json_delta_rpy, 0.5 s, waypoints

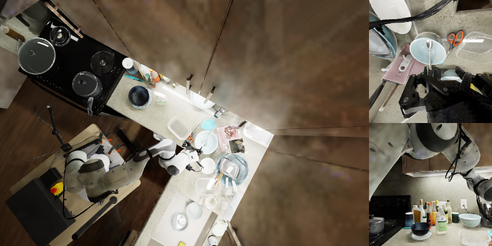R 706 -388 334, 58 -1 -81, -25 95 -19, 88. Camera 692 -266 1555, 4 4 -100, 76 -65 0

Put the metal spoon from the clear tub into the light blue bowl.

{"arm": {"position": {"x": 0.4, "y": 0.4, "z": -0.9}}}
